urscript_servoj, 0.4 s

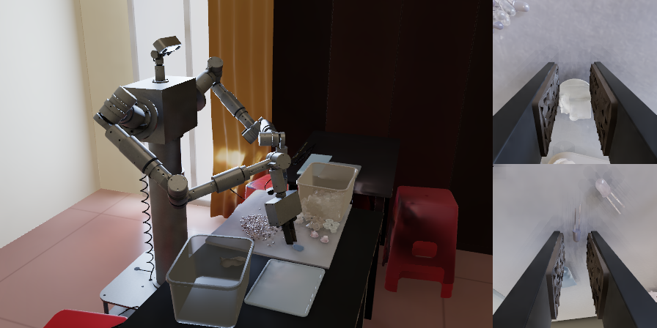R joints 147 -80 -118 -70 37 95 -120, 577 -226 14, 28 -9 -96, 31 95 0, 15. L joints 21 112 -51 -54 -44 95 95, 470 -3 19, -1 0 -100, -31 95 0, 20. Camera 936 -1678 843, -32 88 -34, 94 34 0
servoj([2.5695, -1.4012, -2.0526, -1.2267, 0.6438, 1.6553, -2.0869]) # right
rq_move(205) # right
servoj([0.3697, 1.9588, -0.8874, -0.9386, -0.7658, 1.6630, 1.6648]) # left
rq_move(191) # left

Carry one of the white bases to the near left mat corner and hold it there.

servoj([2.5662, -1.4023, -2.0481, -1.2254, 0.6441, 1.6454, -2.0893]) # right
rq_move(227) # right
rq_move(211) # left
